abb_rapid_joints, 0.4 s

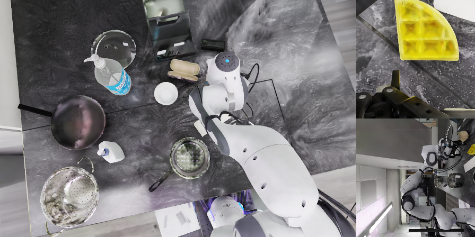R joints -11 12 6 -120 -4 132 -41, 571 -52 77, 0 -3 -100, -61 79 -2, 90. Camera 364 145 935, 15 -2 -99, -23 -97 -2
MoveAbsJ [-10.9,11.6,6.5,-120.0,-4.2,131.5,-40.7], vmax, fine, tool0;
g_MoveTo 90.0;

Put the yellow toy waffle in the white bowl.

MoveAbsJ [-13.3,10.4,5.9,-123.5,-1.5,134.3,-48.1], vmax, fine, tool0;
g_MoveTo 89.9;
